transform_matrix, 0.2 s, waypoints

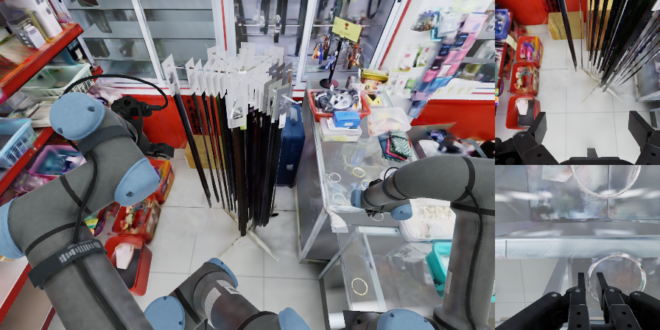R 546 -512 16, 0 -1 -100, 0 -100 1, 15. L 372 370 632, 49 3 -87, -1 -100 -4, 87. Camera -64 76 1142, 63 4 -78, 5 -100 -1
right matrix: 1.000 -0.002 0.002 0.546 -0.002 -1.000 -0.006 -0.512 0.002 0.006 -1.000 0.016; gripper: 0.015
left matrix: 0.869 -0.006 0.495 0.372 -0.023 -0.999 0.029 0.370 0.494 -0.037 -0.869 0.632; gripper: 0.087

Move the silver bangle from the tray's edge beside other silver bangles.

right matrix: 1.000 -0.002 0.000 0.545 -0.002 -1.000 -0.006 -0.511 0.000 0.006 -1.000 0.013
